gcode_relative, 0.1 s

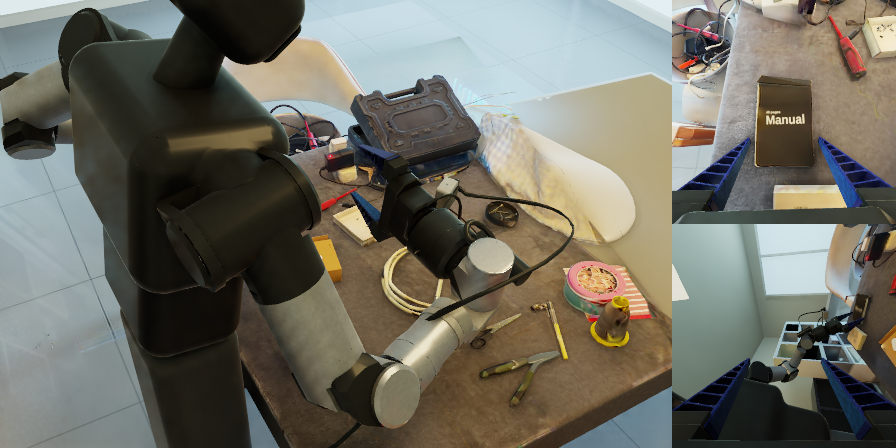R 298 22 321, -6 99 15, -3 15 -99, 103. L 242 450 21, 60 0 -80, 0 -100 0, 102. Camera -250 -803 1019, 40 66 -63, 86 -52 0

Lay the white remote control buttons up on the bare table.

T1 G91 G1 X0.0 Y0.0 Z0.0 A0.0 B0.0 C0.0 S102.9
T2 G91 G1 X0.0 Y-0.1 Z9.6 A0.0 B0.0 C0.0 S103.4
